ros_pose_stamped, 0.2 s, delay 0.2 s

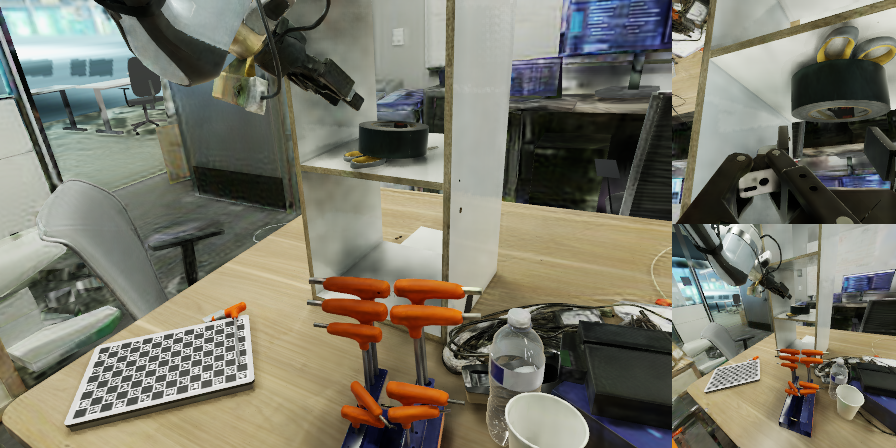R 714 53 442, 70 -31 -65, 41 91 1, 60. Camera 127 -336 553, 73 54 -41, 56 -83 -9
pose: {position: {x: 0.7141, y: 0.0532, z: 0.4415}, orientation: {x: 0.194, y: 0.887, z: -0.083, w: 0.411}}
gripper: {position: 0.0605}

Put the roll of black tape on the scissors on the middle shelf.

pose: {position: {x: 0.7066, y: 0.0504, z: 0.4419}, orientation: {x: 0.196, y: 0.886, z: -0.089, w: 0.411}}
gripper: {position: 0.0599}
